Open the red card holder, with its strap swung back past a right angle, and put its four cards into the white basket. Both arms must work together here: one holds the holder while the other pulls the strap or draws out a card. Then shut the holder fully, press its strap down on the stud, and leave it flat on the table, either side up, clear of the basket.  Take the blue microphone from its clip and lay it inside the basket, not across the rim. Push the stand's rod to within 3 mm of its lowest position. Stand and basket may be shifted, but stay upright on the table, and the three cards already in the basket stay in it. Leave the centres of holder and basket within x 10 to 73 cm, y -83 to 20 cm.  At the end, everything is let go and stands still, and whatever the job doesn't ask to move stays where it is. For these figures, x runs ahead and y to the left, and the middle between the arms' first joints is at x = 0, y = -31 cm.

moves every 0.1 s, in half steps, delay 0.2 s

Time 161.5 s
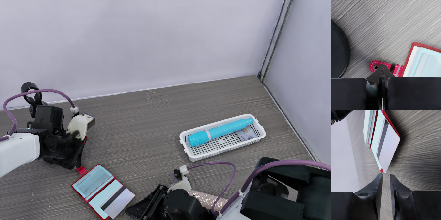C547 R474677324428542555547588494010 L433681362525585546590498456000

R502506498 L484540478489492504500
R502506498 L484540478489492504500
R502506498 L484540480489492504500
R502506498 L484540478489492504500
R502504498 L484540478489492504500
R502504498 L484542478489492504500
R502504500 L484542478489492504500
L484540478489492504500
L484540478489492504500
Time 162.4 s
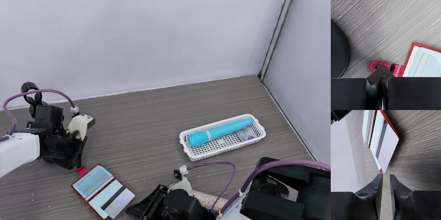C547 R474677324428543555548588494010 L433681362525585546590498456000

L484542478489492504500
R494510507500500500505 L484540480489492504500
R491520514500500500505 L484540478489492504500
R489520514 L484540478489492504500
R488524518 L484540480489492504500
R488520518 L484540478489492504500
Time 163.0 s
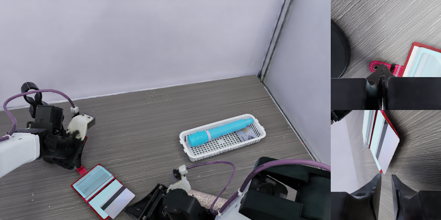C547 R473678325429543555548587494014 L433681362525585546590498456000

R487512516 L484540478489492504500
R485510515 L484540478489492504500
R483508511 L484542478489492504500
R486508509 L484542478489492504500
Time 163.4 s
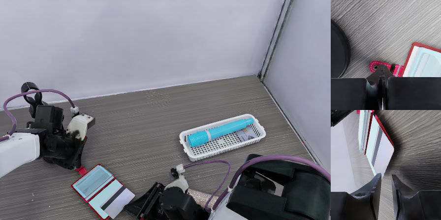C547 R472680327430544556549587494014 L433681362525585546590498456000

R486508509 L484542478489492504500
R486512509 L484540478489492504500
R488512510 L484540478489492504500
R491514506 L484540478489492504500
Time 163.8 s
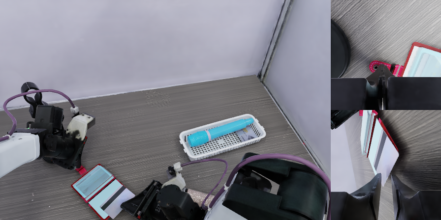C547 R470679329429543557548587494014 L433681362525585546590498456000

R498516502 L484540480489492504500
R500518498 L484542478489492504500
R500518498 L484540478489492504500
R500518498 L484540478489492504500
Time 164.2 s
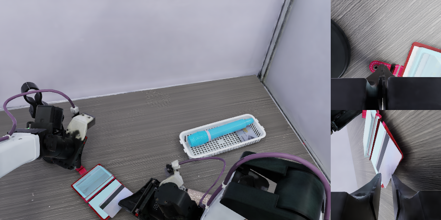C547 R469679330429542557547588495014 L433681362525585546590498456000

R500514500 L484540478489492504500
R498504500 L484542478489492504500
R496496501 L484540478489492504500
R496496499 L484540478489492504500
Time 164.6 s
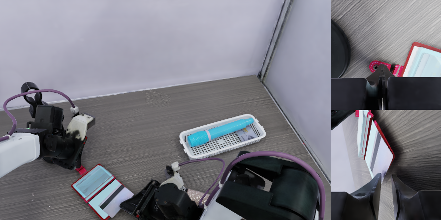C547 R469682330429544555549587494014 L433681362525585546590498456000

R498496502 L484540478489492504500
L484540478489492504500
L484542478489492504500
L484540478489492504500
